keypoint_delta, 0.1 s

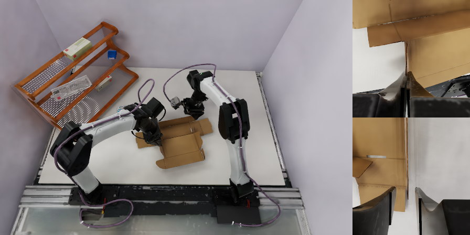R 134 917 572, -26 95 -17, -25 10 96, 29. L -35 883 401, 31 94 12, 91 -33 24, 2. Camera 969, 4 85 52, 100 -5 0

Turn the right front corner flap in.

R500506503497499506502498488 L500500500496501499504499501
